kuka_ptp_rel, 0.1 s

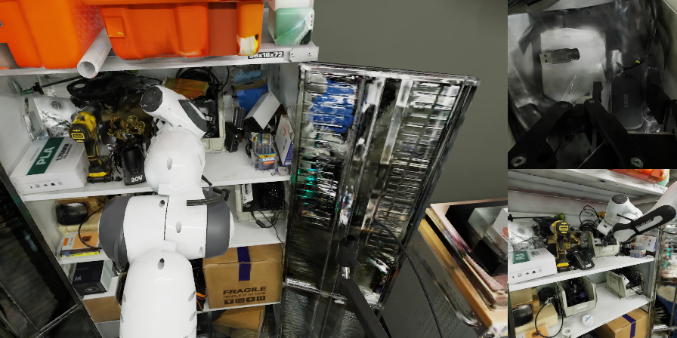R joints -9 30 13 -77 -50 150 -126, 874 -20 436, 75 -28 -60, -35 -94 0, 43. Camera -164 -149 1011, 79 -3 -61, -5 -100 0

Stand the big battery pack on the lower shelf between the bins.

PTP_REL {A1 0.27, A2 -2.19, A3 -0.49, A4 -2.67, A5 -1.04, A6 0.60, A7 1.60}
GRIP(43.8)
